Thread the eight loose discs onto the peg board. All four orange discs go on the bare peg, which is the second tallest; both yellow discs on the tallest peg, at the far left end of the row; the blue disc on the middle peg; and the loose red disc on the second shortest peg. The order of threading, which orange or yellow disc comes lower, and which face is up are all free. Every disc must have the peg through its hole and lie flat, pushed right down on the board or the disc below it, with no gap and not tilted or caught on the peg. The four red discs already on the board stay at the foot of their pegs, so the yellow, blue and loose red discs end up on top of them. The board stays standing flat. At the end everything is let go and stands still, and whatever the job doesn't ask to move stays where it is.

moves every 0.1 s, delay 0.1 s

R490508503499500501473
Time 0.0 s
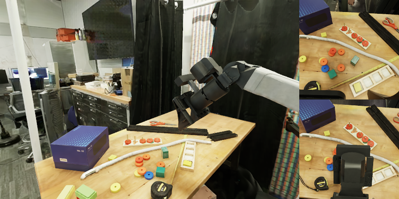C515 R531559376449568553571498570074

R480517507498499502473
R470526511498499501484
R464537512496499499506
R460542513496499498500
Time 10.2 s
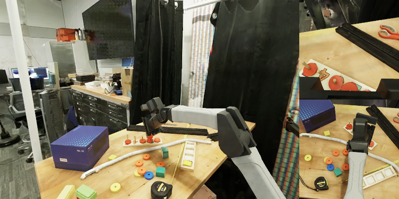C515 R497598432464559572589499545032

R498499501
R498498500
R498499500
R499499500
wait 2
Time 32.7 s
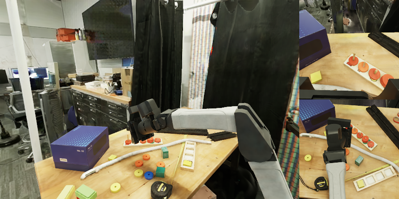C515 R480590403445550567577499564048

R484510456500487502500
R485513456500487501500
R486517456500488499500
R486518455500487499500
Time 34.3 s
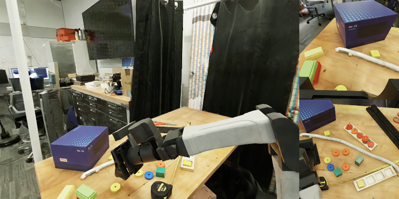C515 R469594361424548545551500586048

R497515487500496498500
R498515487500496498500
R498515487500496498500
R498514490500496498500
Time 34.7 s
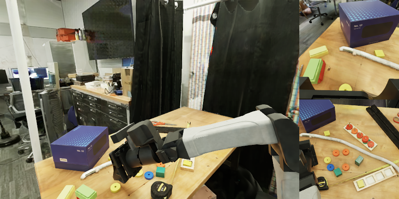C515 R469595358423548543549500587048

R498513493500497498500
R499513495500497498500
R499513495500497498500
R499513496500497498500
R499513496500498498500
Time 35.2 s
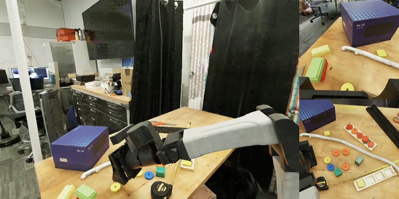C515 R468595358423548542548500588048

R499512496
R499510497
R499507498
R499506500
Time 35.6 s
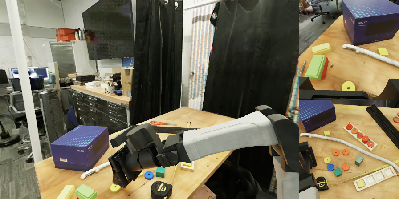C515 R469596357423548541547499588048

R499505500
R499505500
R500505500
R500505500
R500505500
R500505500
R500504500
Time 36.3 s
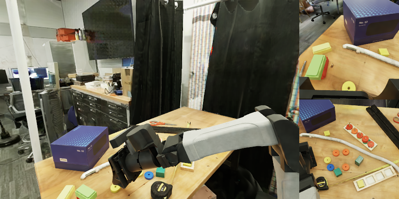C515 R468597357423549541547499588048

R500502500
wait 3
R495508502
R490514504499502500500
R490514505
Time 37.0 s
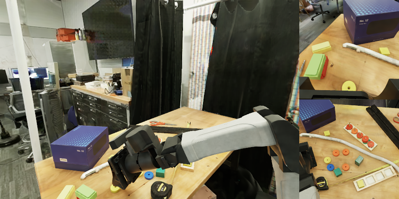C515 R467600357423549541547499588048

R491513504
R492505504500502503500
R492501504501502504500
R493503504501502504500
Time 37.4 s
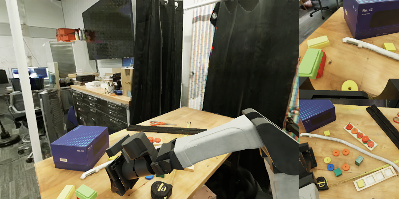C515 R465605357424551541547499588048

R495504504500502502500
R497506503
R498505503
R499505503500502502500
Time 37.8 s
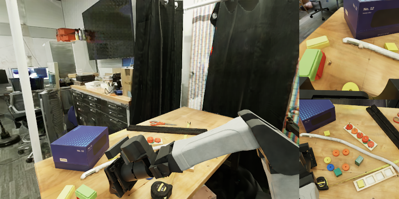C515 R464607358424551541547499588048

R499506503500502502500
R499505503
R499502503
R499499503
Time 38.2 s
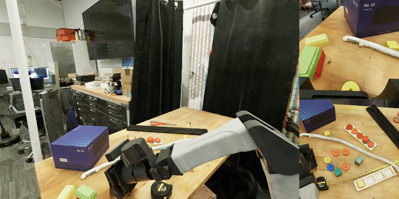C515 R464609358424550541547499588048

R500499503
R500499503
R500499503
R500500502
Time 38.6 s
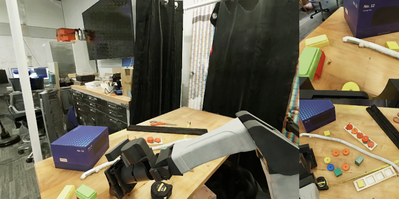C515 R464609358423550541547500588048

R500500503
R501500502
R501501502
hold
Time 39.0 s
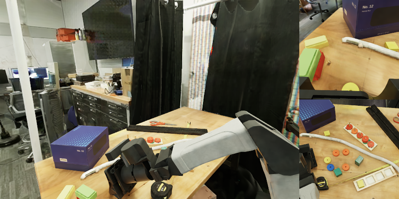C515 R464609358424549542548500588048

hold
hold
R500500500500500500475
R500500500500500500475
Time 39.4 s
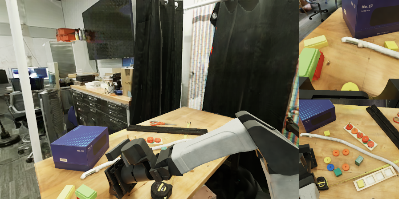C515 R464609358424549542548500588036

R500500500500500500486
R500500500500500500491
R500500500500500500491
R500500500500500500491
R500486500501500501490
R500474500
R501458509502502503490
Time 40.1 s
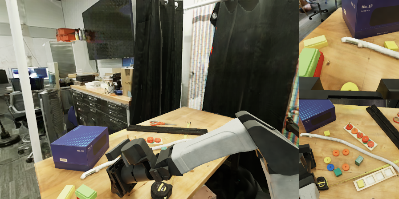C515 R464609358424549542548500587032

R502442518503504505490
R504443530503506506490
R509451541503509506490
R513463546503510505490
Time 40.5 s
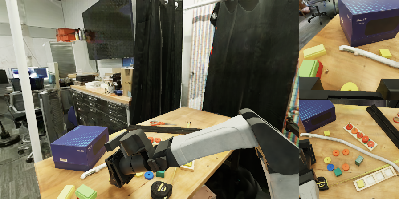C515 R463599365424546546552500585032

R514471546503510503490
R512474543503510503490
R508474542503509503490
R507478544503509503490
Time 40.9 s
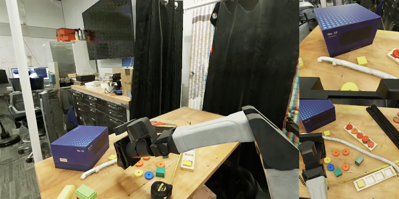C515 R468594379429542556562501578032

R507484545502510501490
R508488545502510500490
R508488544502510500490
R509486544502509501490
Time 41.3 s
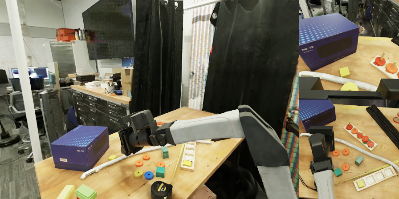C515 R470592394435540564570500571032

R509485544502509501490
R509485545503510501490
R509486545503510501490
R508488541502509500490
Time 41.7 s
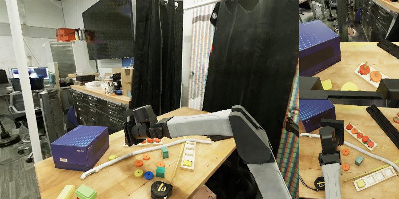C515 R472589409441537572577500563032

R506490528501506500490
R502493523501504499490
R499496518
R496497519500502499490
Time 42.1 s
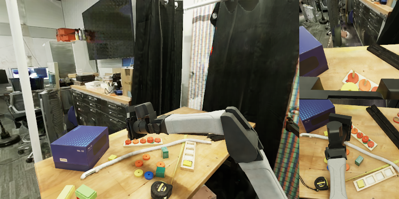C515 R473588417445535576581500559032

R497498517
R499498515
R501496510
R502496507
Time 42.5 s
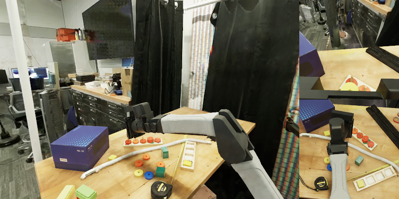C515 R472590422447536577582500557032

R502496506
R501497507
R501499509
R500499509
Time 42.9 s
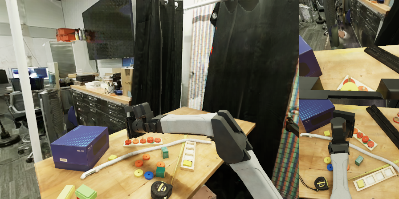C515 R472591424448537577583500556032

R499496506
R498492504
R498489502
R497488501502498501490
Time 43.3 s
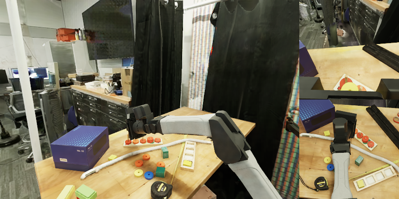C515 R473593425449538577583500555032

R497488501
R497488501502498501490
R498489501
R499494500
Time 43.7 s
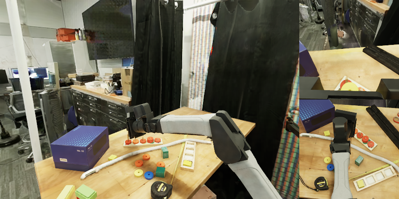C515 R472591426448536577583500556032

hold
hold
hold
hold
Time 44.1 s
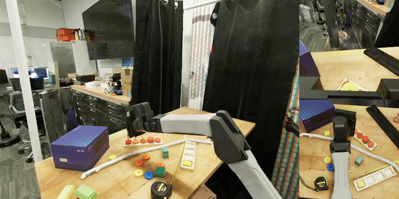C515 R472591426447536577582499557032

hold
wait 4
R496499504
R493499506
R490500508
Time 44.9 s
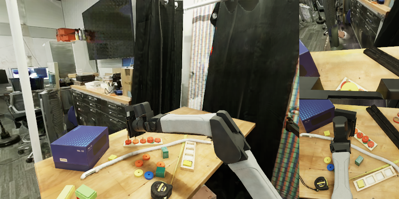C515 R471589426447535577582500557032

R493506506
R495512504
R495514504498500498490
R494512505
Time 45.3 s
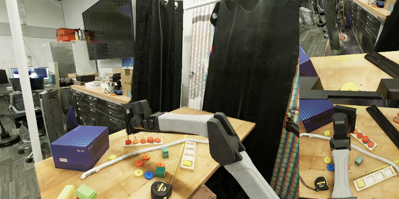C515 R469588428446534577582500557032

R493510506
R494508505
R496508503
R499508501
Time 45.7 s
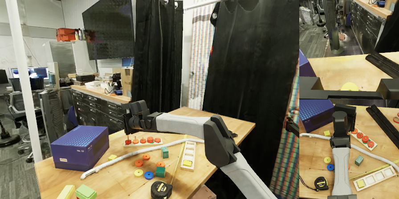C515 R467588430446534577582500557032

R500509501
R499509501
R499508501
R499508501
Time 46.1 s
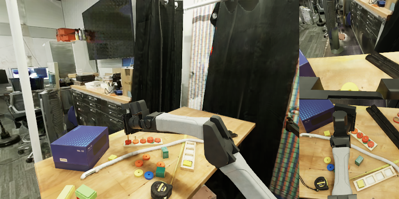C515 R467589430447534577582500557032

R500506500
R500503500
hold
hold
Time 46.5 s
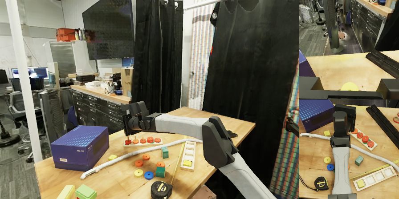C515 R467591430447535577582499557032

R500501500500500499490
R501501500501499498490
R500503500
R500506501500499498490
R499509501
R499512501499500498490
R499511501
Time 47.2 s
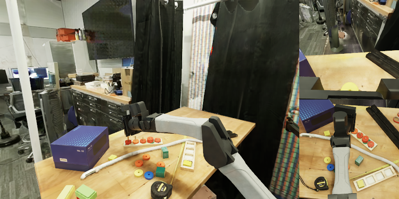C515 R467592430447536577582498557032

R499507500
R499503500
R500503500
R499503500
R499503500
R499503500
R498503500
R498504501
R498504501
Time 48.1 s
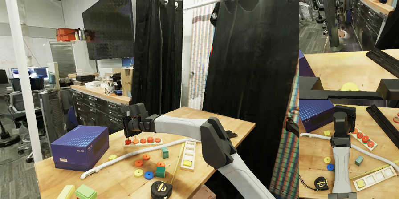C515 R467593431447537577582498557032

R499504500
R499503499
R500497499
R500493499
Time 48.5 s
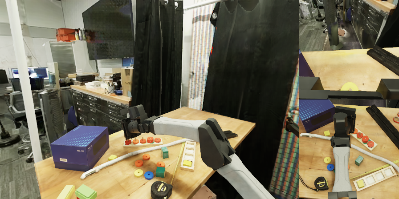C515 R466596431448538576582497557032

R500492499
R500492499
R500492499
R500492499
R500492499
R500492499
R500492499
R501493500
R501494500
R501494500
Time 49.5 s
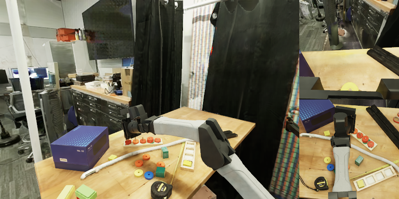C515 R466596431448538576582497557032

R500494499
R500494499
R500494499
R501494500
R501495500
R500497500
hold
R500502500
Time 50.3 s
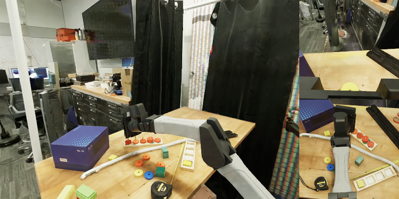C515 R466594431447537576582498557032

R500503500
R500503500
R500503500
R500503500
R500503500
R500503500
R500503500
R500506500499500499490
R500509500499500498490
R500512500498500498490
R500512500498500498490
R500512500498500498490
R500511500
R500512500498500497490
R500511500
R500510500
R499509501
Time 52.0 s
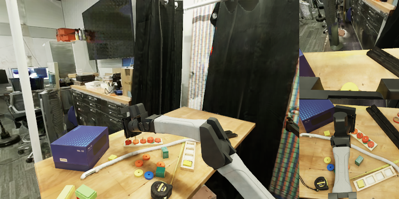C515 R467594430448538576582497558032

R499510501
R499509501
R499506501
R500503501
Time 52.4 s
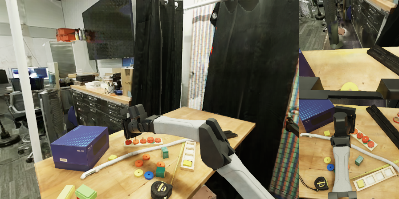C515 R467597431448540576582497558032

hold
R500496501
R499496500
R500496501
R500496500
R500496501
R499496500
R500496501
R500496501
R500496501501500501516
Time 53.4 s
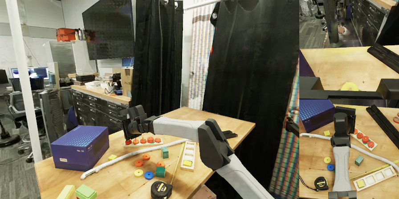C515 R467598431448541575582497558032

R499496500501500501516
R499497500501500501513
R500497500
R500497501
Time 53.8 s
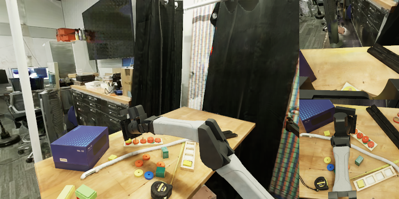C515 R466597431448540576582497558046

hold
hold
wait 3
R501490499501500503500
R501481499502501506500
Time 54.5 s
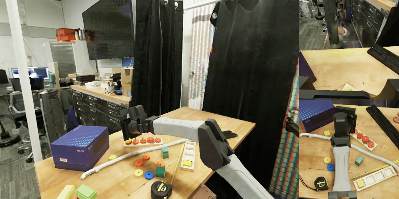C515 R466597431448539576582497558046

R509476488502501505500
R517470476502500504500
R517469477502500504500
R516471473501499504500
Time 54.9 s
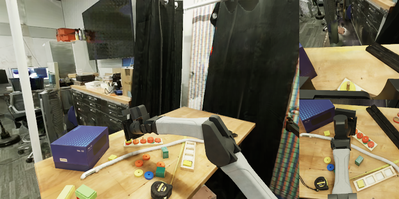C515 R472594426448540576582497558046

R512481468499497503500
R515496460495495499500
R514506456493493497500
R513510455492492496500
